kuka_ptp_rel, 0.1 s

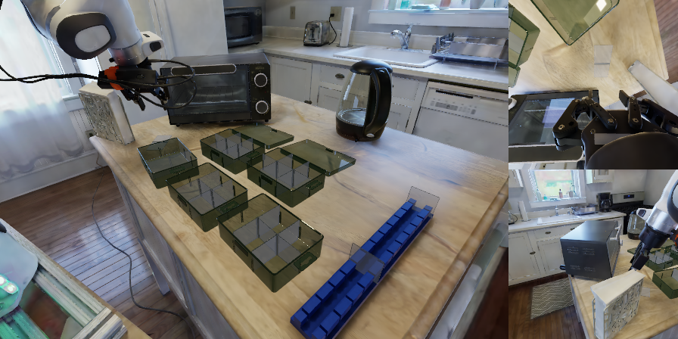R joints -15 2 30 -147 29 169 -42, 521 123 114, 34 20 -92, -50 86 0, 66. Camera 9 -560 384, 71 45 -54, 52 -85 -4

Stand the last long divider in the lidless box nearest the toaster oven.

PTP_REL {A1 0.18, A2 1.46, A3 -0.13, A4 0.03, A5 -0.08, A6 1.39, A7 -0.26}
